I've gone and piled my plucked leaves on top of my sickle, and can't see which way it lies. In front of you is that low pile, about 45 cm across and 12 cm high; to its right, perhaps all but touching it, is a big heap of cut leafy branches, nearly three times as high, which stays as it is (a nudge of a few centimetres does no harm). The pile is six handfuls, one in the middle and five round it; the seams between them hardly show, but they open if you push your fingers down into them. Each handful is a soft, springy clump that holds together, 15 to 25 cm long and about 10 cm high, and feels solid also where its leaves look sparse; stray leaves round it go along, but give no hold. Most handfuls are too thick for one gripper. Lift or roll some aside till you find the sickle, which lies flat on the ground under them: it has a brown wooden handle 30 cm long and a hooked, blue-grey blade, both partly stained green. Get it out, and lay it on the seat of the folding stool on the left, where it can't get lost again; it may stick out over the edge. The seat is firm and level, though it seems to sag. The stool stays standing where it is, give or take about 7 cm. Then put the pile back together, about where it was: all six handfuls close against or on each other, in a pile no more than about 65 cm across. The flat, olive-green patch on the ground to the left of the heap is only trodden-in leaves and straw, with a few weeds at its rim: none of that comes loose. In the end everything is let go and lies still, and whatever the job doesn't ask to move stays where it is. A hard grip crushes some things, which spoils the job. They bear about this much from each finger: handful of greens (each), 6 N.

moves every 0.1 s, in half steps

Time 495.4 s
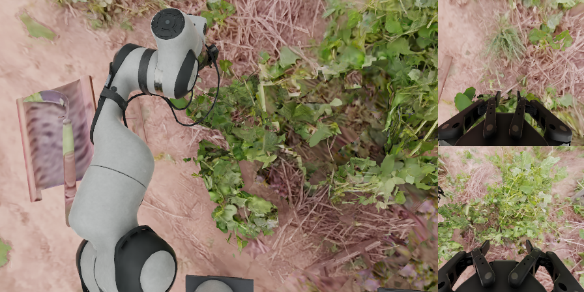C580 R622629219502588547600496502090e605586069 L450720318498600503583500555045e436616203

hold
hold
hold
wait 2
L500528500499498497500
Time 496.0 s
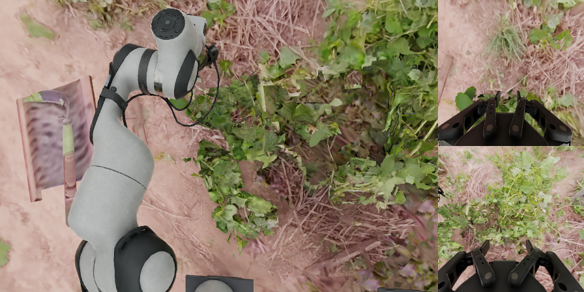C580 R622629219502588547600496502090e605586069 L449720318498600502583501555045e436616203

L500554500497498497500
L502582501496500494500
L506604507497500492500
L509592515499500493500
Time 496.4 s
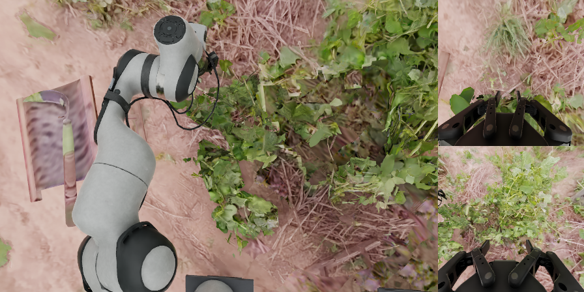C580 R622629219502588547600496502090e605586069 L448728314499600498583502555045e436619204

L511596526501498492500
L509596532501498492500
L508580534502498494500
L509582530501498492500e535584521
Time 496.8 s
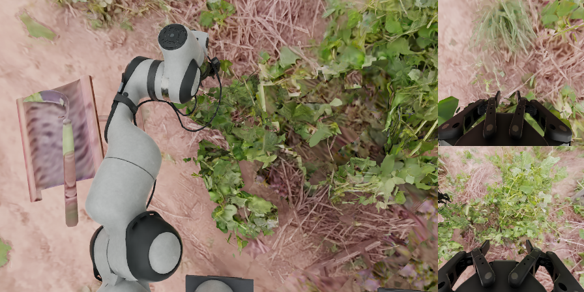C580 R622629219502588547600496502090e605586069 L449740314502600496583500555045e436627206

L512584524501498492500
L520566510496498490500
L531546493489498485500
L538526481485500483500
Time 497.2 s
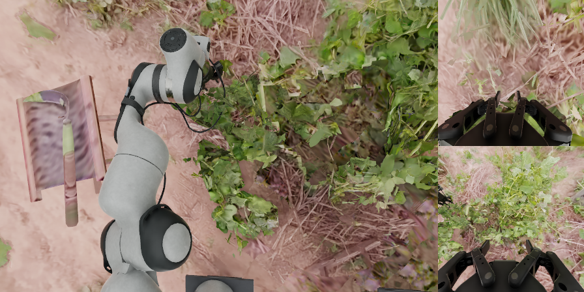C580 R622629219502588547600496502090e605586069 L451747311508599491583498556045e438633207

L540514471482500482500
L542506467482498482500
L546506463482498482500
L545508460482498482500
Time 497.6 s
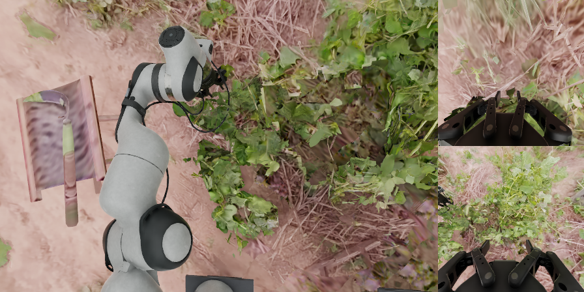C580 R622629219502588547600496502090e605586069 L456746305515597481583498555045e438634207

L544510456482498482500
L545510454481498483500
L546510452481498483500
L547508448482498486500
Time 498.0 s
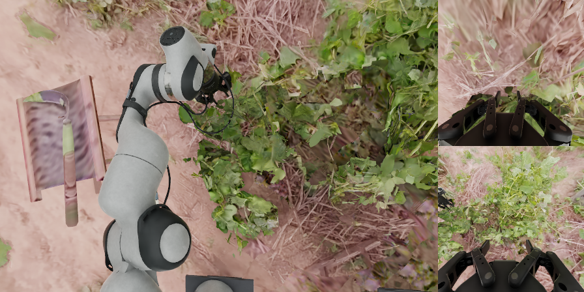C580 R622629219502588547600496502090e605586069 L461746298521594472583498555045e438634207

L548508446484498487500
L549506445488500488500
L549504440489500491500e488468493
L548500436488500493500e489458491
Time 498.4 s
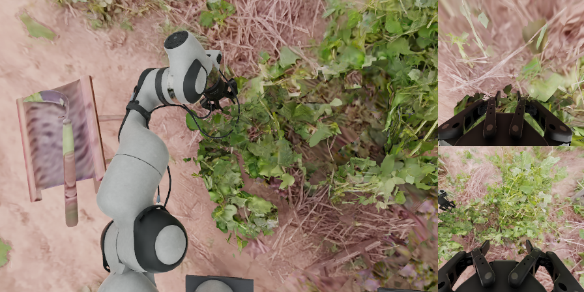C580 R622629219502588547600496502090e605586069 L468746291526591466584497555045e437632207

L547496435491500496500
L543496433490502498500
L544498430490502498500
L546500430490500498500
